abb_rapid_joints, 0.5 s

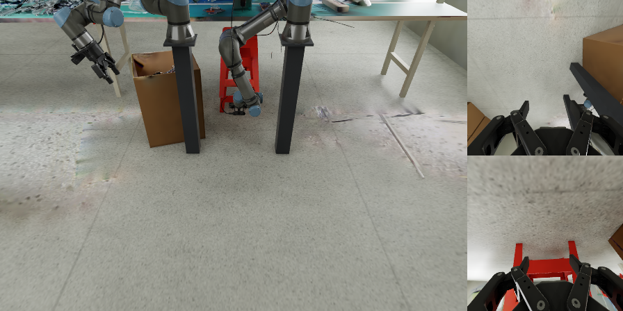R joints 0 -213 -81 23 45 -90, 319 -5 -614, 69 0 -72, 0 100 0, 87. L joints 58 -118 -121 -47 114 55, -359 557 -50, 0 -45 -89, 100 0 0, 88. Camera -1612 -3 553, 76 2 -64, 1 -100 -1
T_ROB_R: MoveAbsJ [-0.1,-213.0,-80.6,22.5,44.8,-89.5], vmax, fine, tool0;
T_ROB_R: g_MoveTo 87.0;
T_ROB_L: MoveAbsJ [58.1,-117.9,-120.6,-46.6,114.2,55.1], vmax, fine, tool0;
T_ROB_L: g_MoveTo 87.6;

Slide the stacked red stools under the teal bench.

Stop;
